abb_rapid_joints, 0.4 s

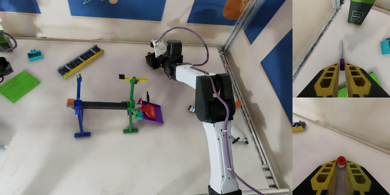R joints 9 147 109 8 -19 -11, 660 -154 24, 75 44 -49, 51 -86 1, 16. L joints 15 132 98 -19 -8 -10, 553 476 25, 53 28 -80, 47 -88 0, 10. Camera -1 -2 699, 53 -14 -84, -8 -99 12
T_ROB_R: MoveAbsJ [8.6,147.3,109.3,7.8,-19.1,-11.1], vmax, fine, tool0;
T_ROB_R: g_MoveTo 16.1;
T_ROB_L: MoveAbsJ [14.8,132.1,97.8,-19.3,-7.8,-9.8], vmax, fine, tool0;
T_ROB_L: g_MoveTo 10.0;

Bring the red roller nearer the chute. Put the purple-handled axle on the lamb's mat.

T_ROB_R: g_MoveTo 4.2;
T_ROB_L: MoveAbsJ [11.5,123.3,92.7,-27.0,-14.3,-23.0], vmax, fine, tool0;
T_ROB_L: g_MoveTo 0.0;
